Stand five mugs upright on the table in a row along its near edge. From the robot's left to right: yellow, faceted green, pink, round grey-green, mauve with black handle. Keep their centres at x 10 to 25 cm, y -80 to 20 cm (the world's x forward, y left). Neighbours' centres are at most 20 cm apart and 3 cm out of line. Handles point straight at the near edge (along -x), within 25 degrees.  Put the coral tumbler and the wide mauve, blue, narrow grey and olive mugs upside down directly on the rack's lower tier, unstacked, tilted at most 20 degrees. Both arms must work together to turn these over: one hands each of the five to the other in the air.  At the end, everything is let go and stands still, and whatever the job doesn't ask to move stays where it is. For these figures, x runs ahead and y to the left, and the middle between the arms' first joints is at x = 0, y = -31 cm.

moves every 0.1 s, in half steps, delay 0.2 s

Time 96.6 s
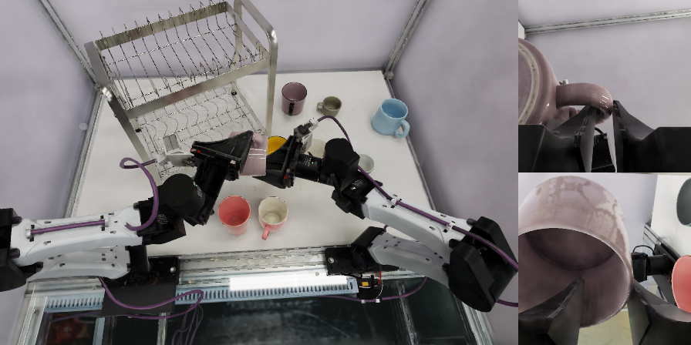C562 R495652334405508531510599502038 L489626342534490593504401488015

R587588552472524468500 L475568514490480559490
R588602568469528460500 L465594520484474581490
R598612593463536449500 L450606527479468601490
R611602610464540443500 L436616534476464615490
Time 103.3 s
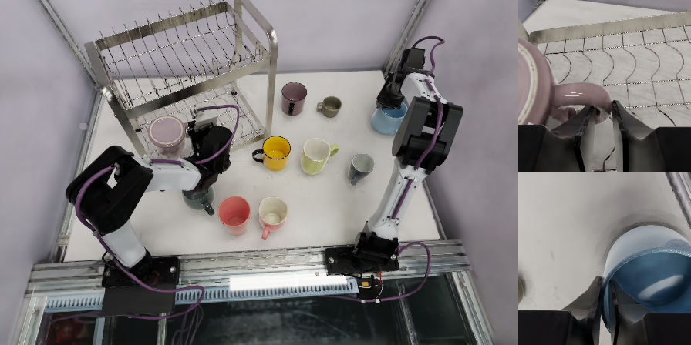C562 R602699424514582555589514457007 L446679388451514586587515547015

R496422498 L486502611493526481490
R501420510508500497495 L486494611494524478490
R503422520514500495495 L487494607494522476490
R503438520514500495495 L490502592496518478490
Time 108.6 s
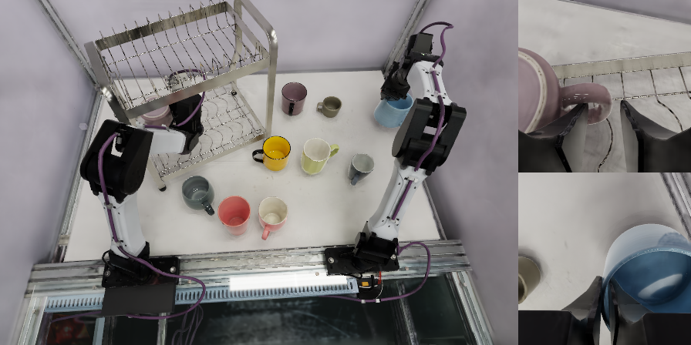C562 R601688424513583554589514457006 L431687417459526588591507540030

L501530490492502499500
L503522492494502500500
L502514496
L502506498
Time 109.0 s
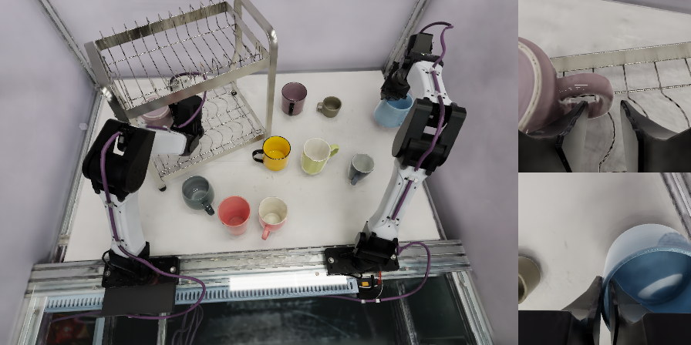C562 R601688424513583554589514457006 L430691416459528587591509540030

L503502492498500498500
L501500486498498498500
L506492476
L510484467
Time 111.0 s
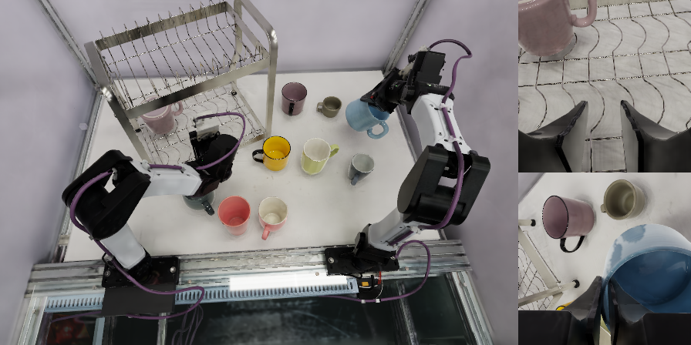C562 R571663400475560576573563474006 L452684381457523588590507542030

R353328422565480569495 L501472454491490491500
R357320422568478567495 L501474454488490493500
R363318418570474567495 L499476452486490493500
R368316415568470567495 L499476452487492491500
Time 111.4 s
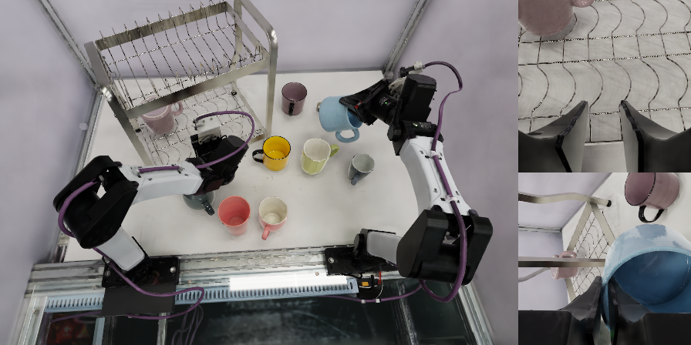C562 R550648385458532585552585494006 L455684376458531585590505543030

R380314408567470569495 L502474446487492487500
R389308400565470571495 L504472442487492483500
R405306391561470574495 L518446435500496474500
R418304384559472578495 L529422428512498465500
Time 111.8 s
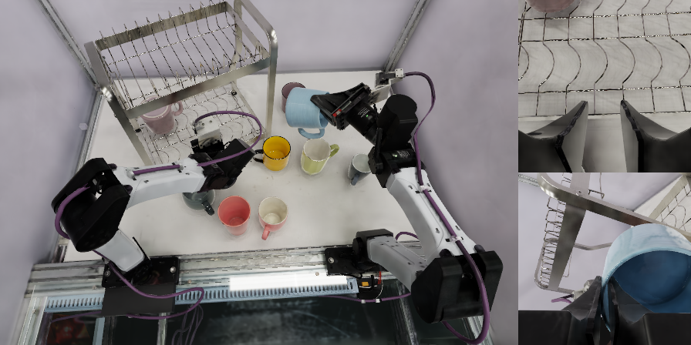C562 R527632371438498579526594523006 L456684369457540581589504545030

R438316383551474580495 L544384417526504446500
R454328385543476579495 L554354414537508430500
R478360408532482566495 L560336408536512414507
R493388433520488556495 L563330406533516406507
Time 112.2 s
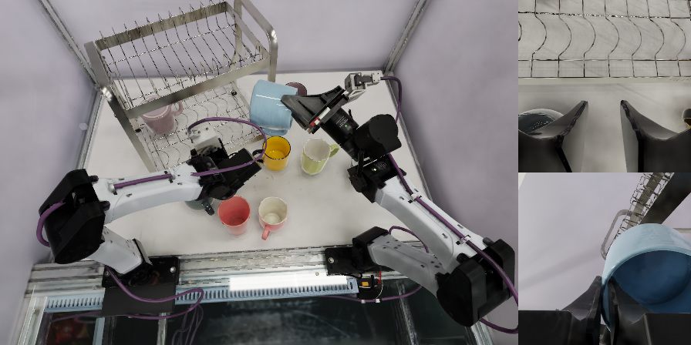C562 R509614354429466561495590544006 L464676358468544584590485542030

R507422462511494541495 L564326410523520399505
R513442481508498531495 L564326412517524397500
R519452491506500524495 L560330418511528403500
R519456491504500522495 L556334422508532408500
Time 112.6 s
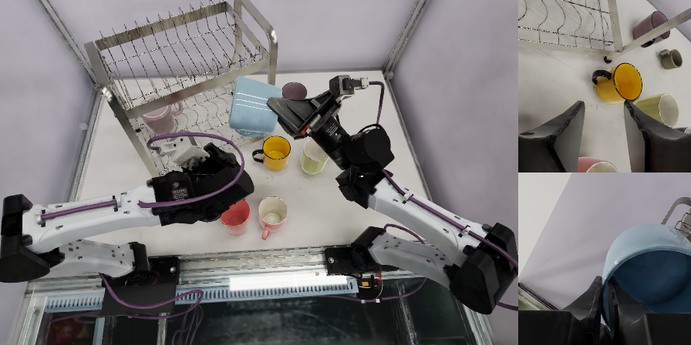C562 R503604344430450551476583550006 L476652343500538592574438525036

R519458491504500522495 L544358443505530424500
R519458491505500520495 L535378462504526438500
R519458491505500520495 L522416494505518458500
R519458491505500520495 L517442511506512476500
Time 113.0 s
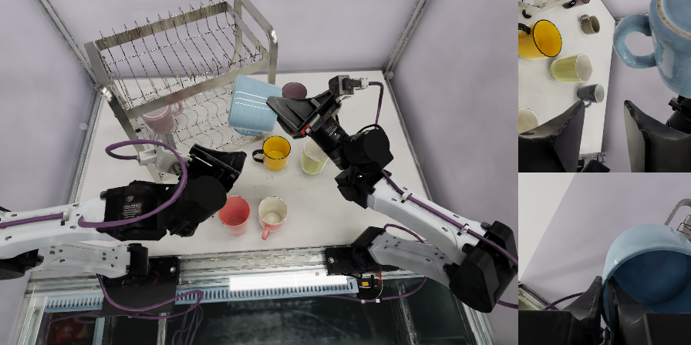C562 R503604344431449551475583550006 L484632331531529591545412513036

R519460491505500518495 L508464527505506488500
R515464491507500517495 L502480532504502496500
R511472491505500510495 L496490526
R507480492506500506495 L495496520504498502500
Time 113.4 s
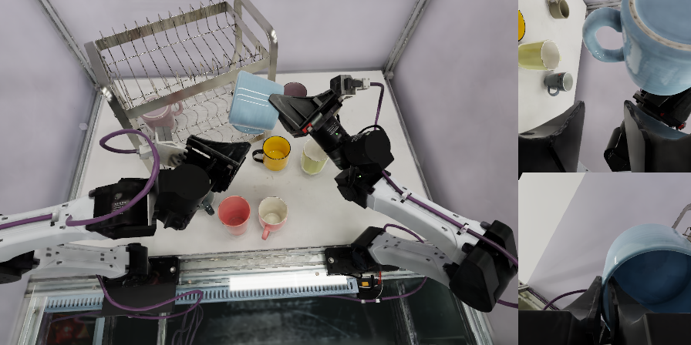C562 R504602344433446551471582550006 L487625333539524589532406511036

R504488494 L497500512
R502492496 L495498508
R500494498 L496498506
R500494498 L496498506
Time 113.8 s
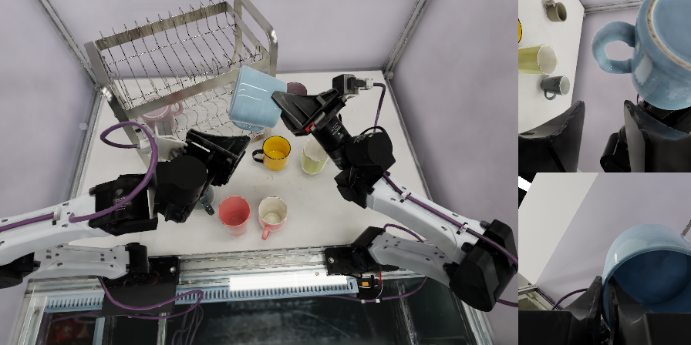C562 R505599343436442550468580551006 L486625335539523589531406511036

R500494498 L496498506
R500494498 L496496506
R500496500 L496498506
L496498504
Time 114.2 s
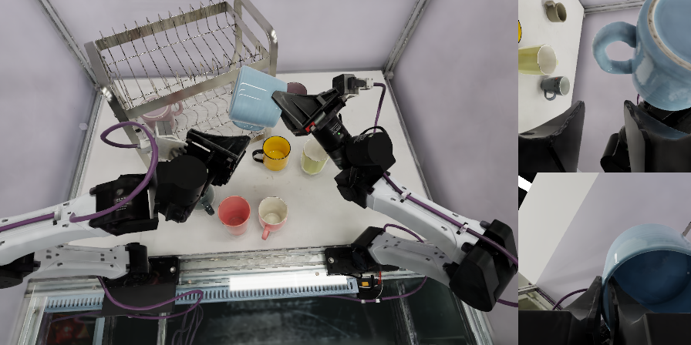C562 R505599343436442550468580551006 L486625336538523589531406511036

hold
R498504500
R498504500
R498504500
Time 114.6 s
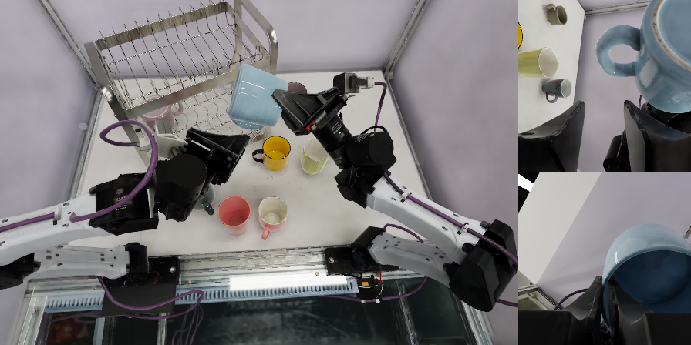C562 R505598343436441550467579552006 L486625336538522590533406510036

hold
hold
hold
hold
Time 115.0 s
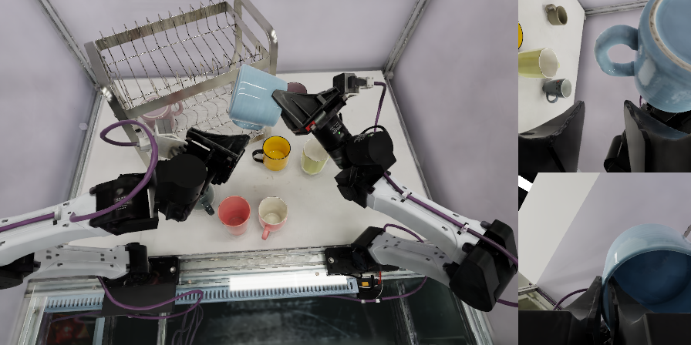C562 R505599343436442550468580551006 L486625336538522590533406510036

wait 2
L502496500502502498500
L504494502
L508494507504502496500
L510492507506504494500
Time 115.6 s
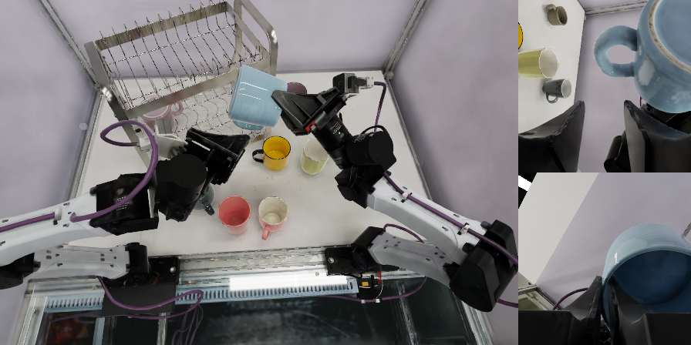C562 R505599343435442550468580551006 L486625336538522590533406509036

L511498511506504494500
L513498513509506493500
L513496517509506493500
L515494519509506493500
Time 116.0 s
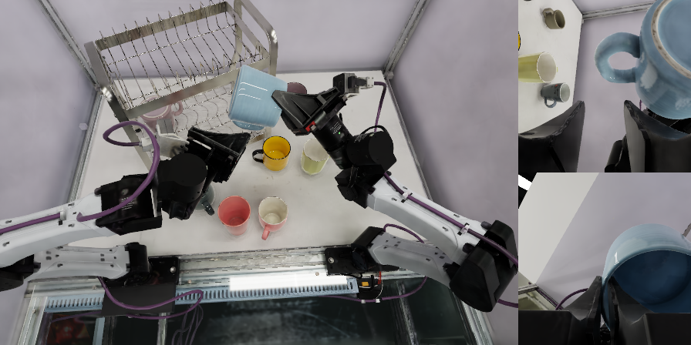C562 R505599343435442550468580551006 L486626338537520591532406508036

L516490523506508494500
L516490525504508494500
L518496531502508498500
L522502534502510500500
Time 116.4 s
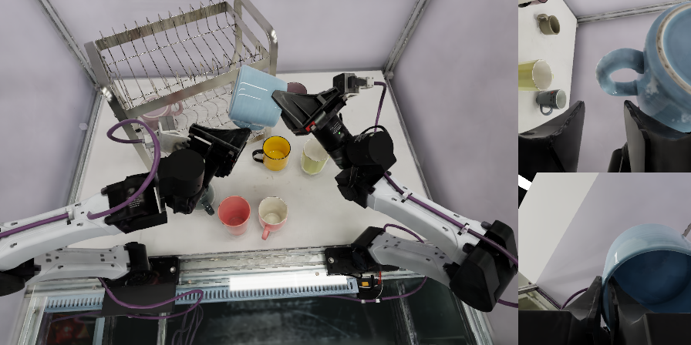C562 R505599343435442550468580551006 L486626342537516591529405505036

L524506534502510502500
L522502534502508500500
L520502525500508500500
L515500521
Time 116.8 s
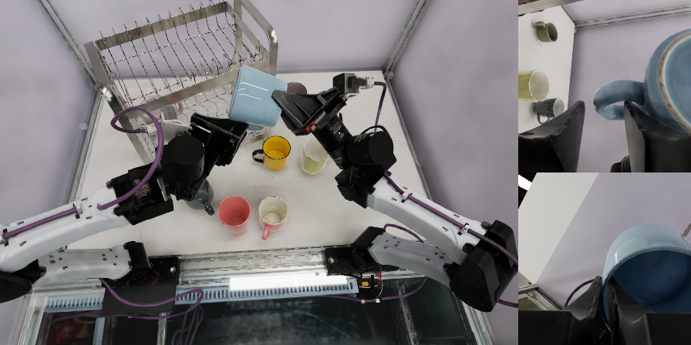C562 R505599343436442550468580552006 L487627349537516592529405505036

L507494517500502498500
L503490512
L501490510502498498463
L501492510502498498463
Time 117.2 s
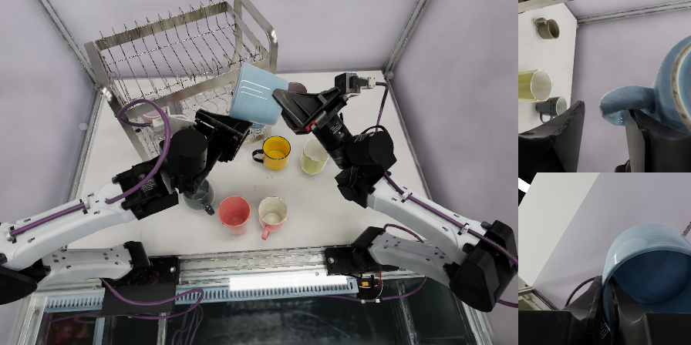C562 R505599343437442551469579552006 L488628351540517590530405505036

L499494510502496500476
R502494494 L497492510500494496482
R502494494 L497492510500494496483
R502494494 L497492510500494496483
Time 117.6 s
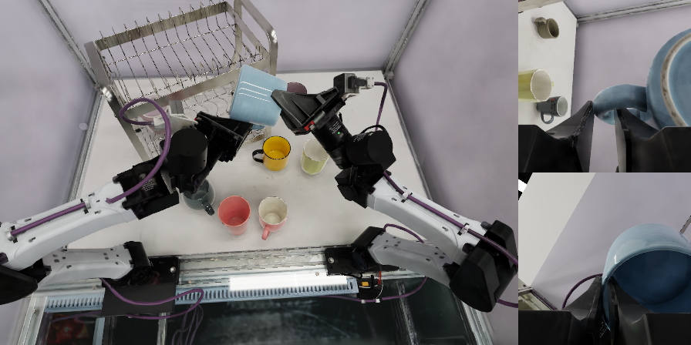C562 R505600344436443551470580552006 L489628351540517590532405504018

R502494496 L497492510500496496490
R502494496 L497490510500496496490
R502494494 L495490508500496496490
R502492494 L496490506500496496490
R503492492 L496490506500496496490
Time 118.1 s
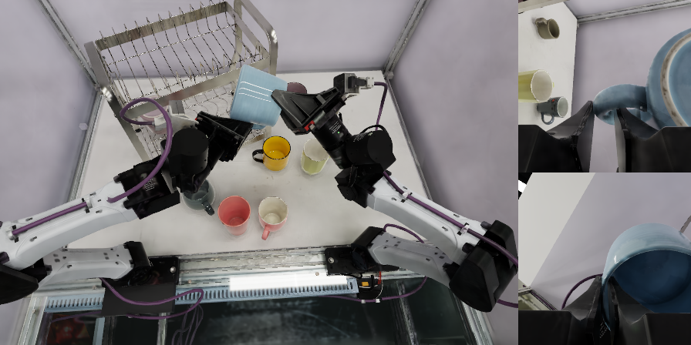C562 R505600344436443552471581551006 L489629352540517590532405504018

R503494492 L496490504500496496490
R502494494 L496490504
R500496494 L494492504
R500496494 L494494504
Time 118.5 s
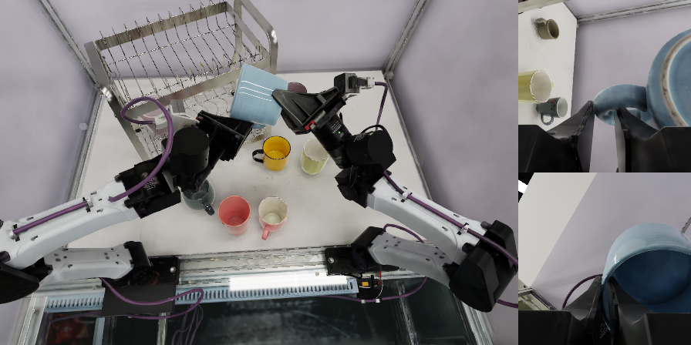C562 R505599344436443552470580552007 L489628352540517590532405504018

R500496494 L494494504
R500498494 L494494504
R500498494 L494494504
R500498494 L494494504
R500498494 L494494502
R500498494 L494494504
R500498494 L494494504
R500498494 L494494504
R500498494 L494494502
R500498494 L494494504
R500498494 L494494502
R500498494 L494494504
R500498494 L494494504
R500498494502498502533 L494494504
R498498494502498502533 L494492504
R504504496502500498527 L494492504
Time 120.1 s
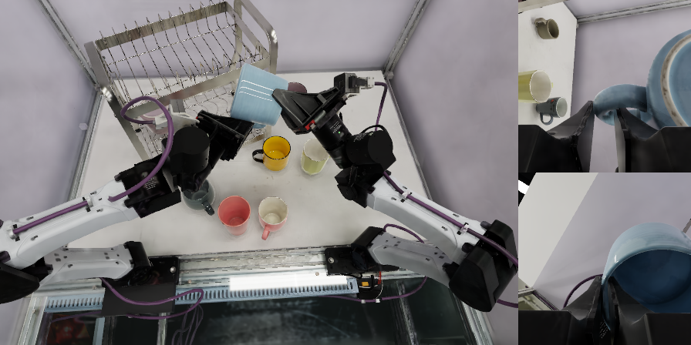C562 R505599344436442551468580551009 L489628352540517590531405504018

R505524510497504490500 L496488498504500496490
R523532512497504488500 L494492500504498500490
R539540509497504488500 L490498501502496502490
R551560518495512480500 L472518506499488516490
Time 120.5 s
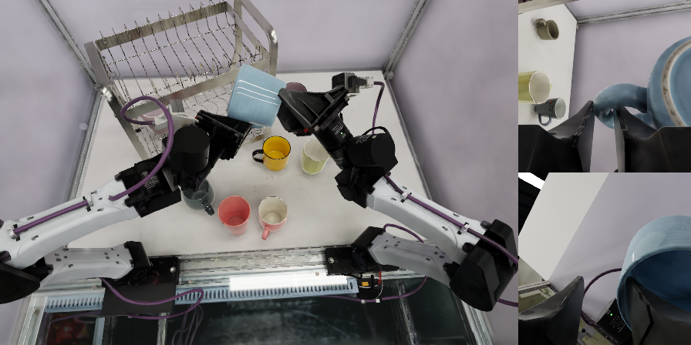C562 R506596340436439546462578550039 L489628353539517590530405505017

R551580524494518472500 L457538509494482530490
R535614547491530451500 L437572514486472557490
R515662575481538431500 L433592509481472577490
R486740623463548399500 L460594499474482588490
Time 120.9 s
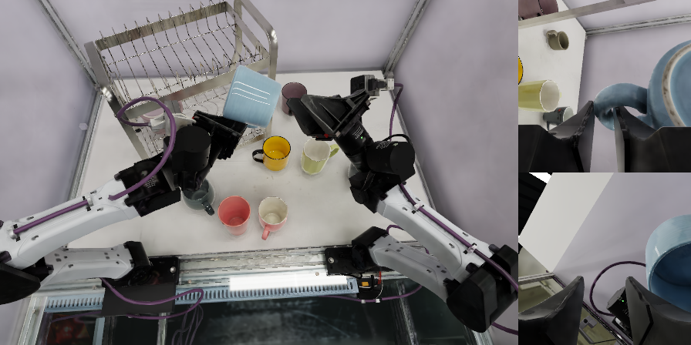C562 R517595336437435541462573556039 L484632355529522593536407511017

R477796659448556380500 L476598494469488596490
R493828662443558366500 L486602493467492602490
R516842647443556362500 L489608491465492606490
R549844628442550356500 L485606489465494604490
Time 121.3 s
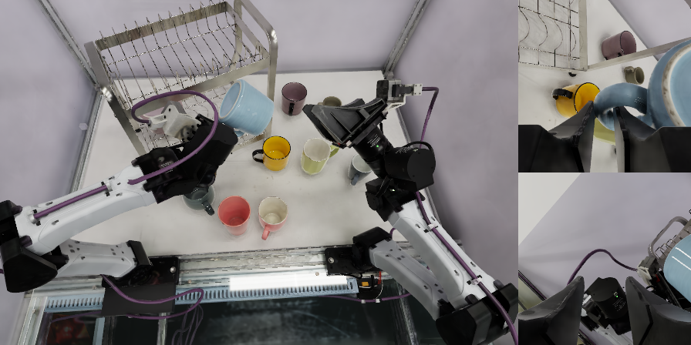C562 R520604339430448550492574567039 L475647359498541591566432532017

R577840610440546352500 L479598491467492600490
R607828583432536349500 L475576490476494581490
R628816559428526347500 L473552490484494565490
R659800525416518346500 L483520487491500541490
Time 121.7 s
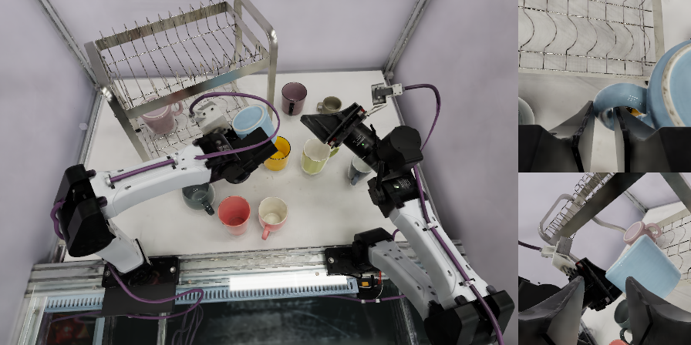C562 R524632356430489571543572554039 L474666362468549581586479546017

R681786494408510347500 L495498488496504524490
R703756458396502353500 L501484486501506512490
R718730427383498360500 L503480486501506510490
R705684404386494380500 L503482486501506508490
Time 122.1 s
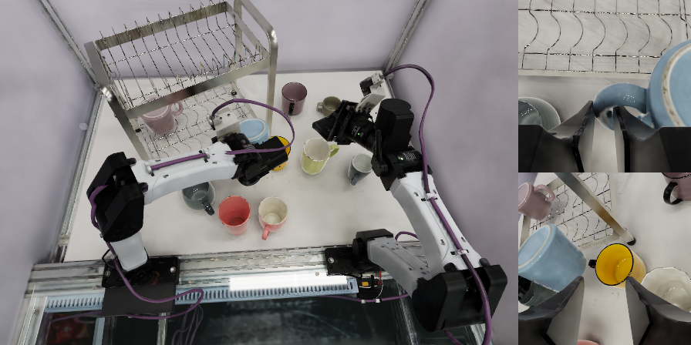C562 R538656369448536578582548532039 L472673363457548576587499550017

R684648386389490398500 L503482486501506508490
R634616383405488429500 L503486486499506510490
R590592386421488452500 L503488484499508510490
R554576391434488469500 L501488486499506508490
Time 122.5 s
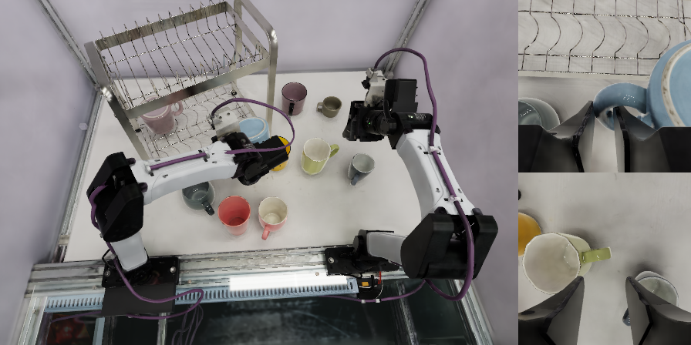C562 R563671373481575564598512514039 L472672363457548576587498550017

R537566398441488478500 L503492488500506506490
R529564404445490482500 L501494490500504506490
R527564406447490484500 L498496496
R524564407447490484500 L498496500
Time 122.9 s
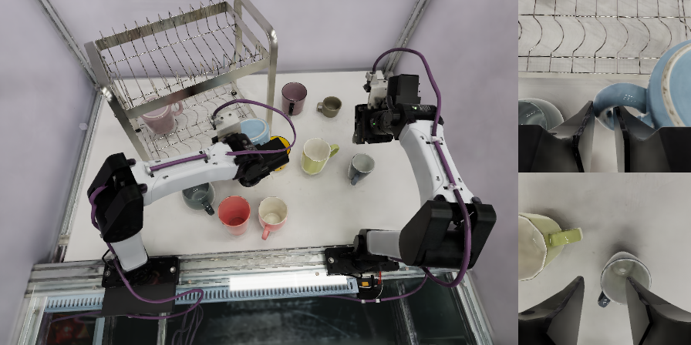C562 R568674371488582557599504514039 L472671361457546577587501549017

R524564409449490486500
R520560411451492489500
R514548417457492491500
R503536422462492495500
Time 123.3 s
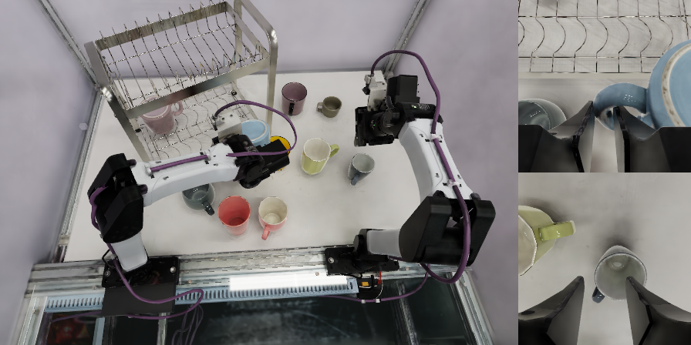C562 R570676369491585552599502515039 L472671361456546577588503548017

R499530432468494498500
R494526439472496502500
R493522449476498502500
R493518457480500503500
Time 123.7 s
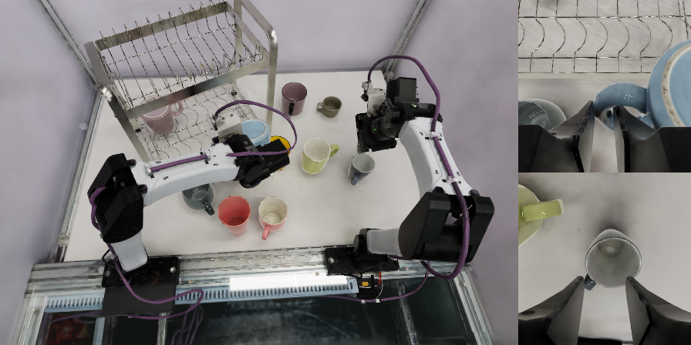C562 R572679365493589545598499518039 L472671361456546578588503548017

R494514468484500503500
R496510478490502503500
R497506488
R498502496
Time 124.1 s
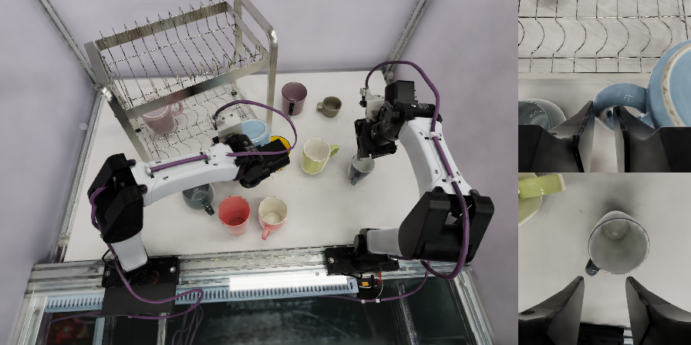C562 R572681360493592538598500519039 L472671361456546578588503548017

hold
R500496504
R500496506
R500496506
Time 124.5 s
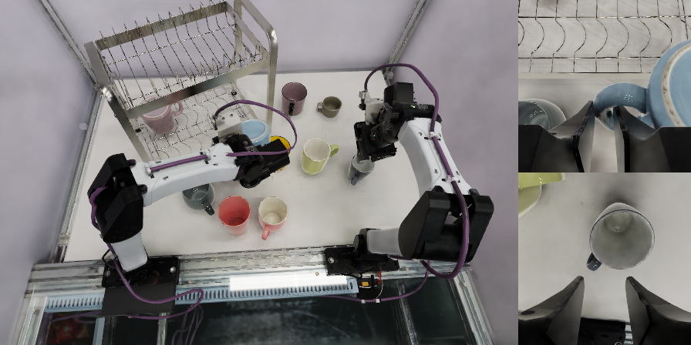C562 R572682358492593535598501518039 L472671361456546578588503548017

R500496504
R500496506
R500496504
R502496504
R502498504
R497502514504502498500 L499496508504500498490
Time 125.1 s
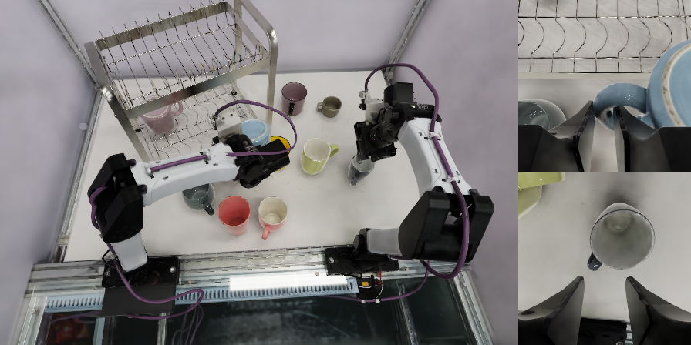C562 R572682358492593535598501518039 L472671361456546578588503548017

R493508522506504498500 L499494518508500499490
R484522527508502499500 L494492534516500497490
R478540529506502498500 L489492545522498496490
R472558522504498500500 L474494554526496496490
R474566522 L464494556528492498490
R485566519 L466490554530492496490
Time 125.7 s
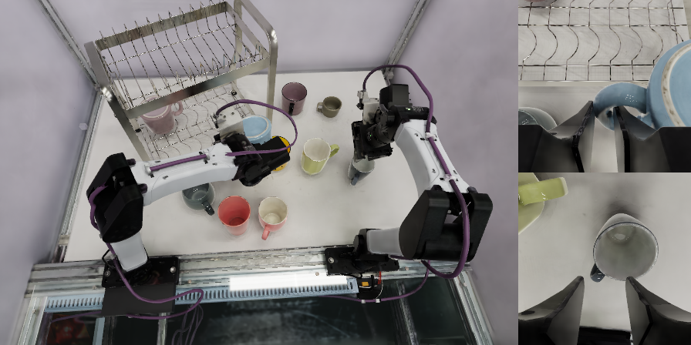C562 R570685361493592538599501516039 L472671365457542580588499547017

R491564517504496498500 L472488552530492494490
R495556514 L477490549531494492490
R495548512504496498500 L479492547529492492490
R495534508502496498500 L479494545527492492490
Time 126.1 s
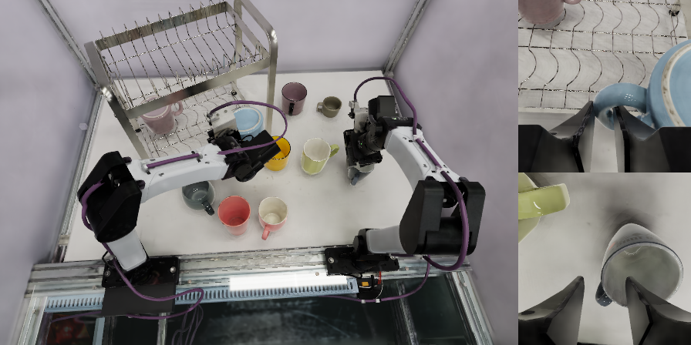C562 R568695361492593537599502516039 L467671372454532583587496550017

R496526506 L481492545527492492490
R496516502498496498500 L481498543525492492490
R496512500 L481504543523492492490
R496510500498496498461 L485508547519494489490
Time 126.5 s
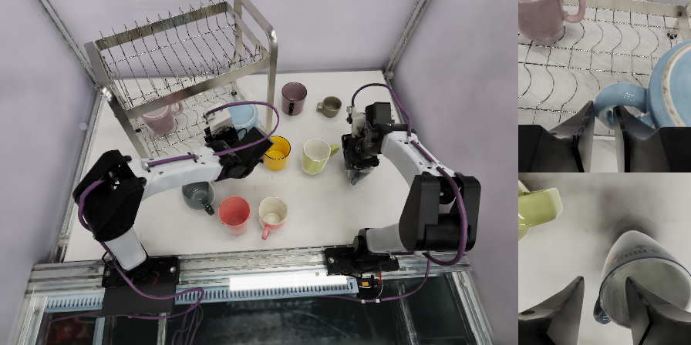C562 R568700361492592537599502516039 L464672377451524584585492552017

R496508500498496498461 L486516553517496491490
R496506498498496498476 L484526561512500495490
R496506494496498500494 L479538569506502498490
R497496490494498500494 L473542578500506500490
